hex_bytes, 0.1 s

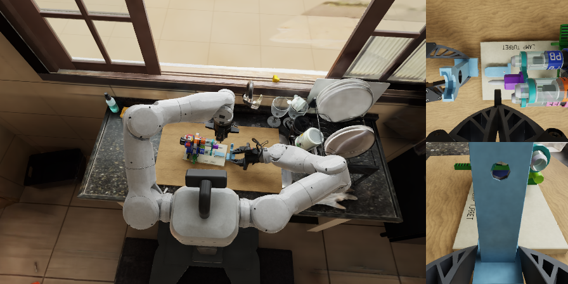R 113 1161 526, -89 43 16, 18 1 98, 36. L 50 997 551, 0 100 -1, -98 0 18, 5. Camera 1209, 1 88 47, 100 -1 0

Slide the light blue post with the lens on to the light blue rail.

7FE812805800800800FFF800800800800800800FFF
